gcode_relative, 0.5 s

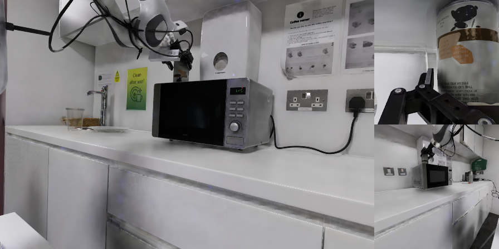R 732 152 332, 83 20 -52, -21 98 4, 88. Camera -45 -454 115, 81 58 -4, 58 -81 5

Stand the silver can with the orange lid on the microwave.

G91 G1 X-63.5 Y-11.9 Z24.9 A-0.2 B0.0 C-0.1 S87.3
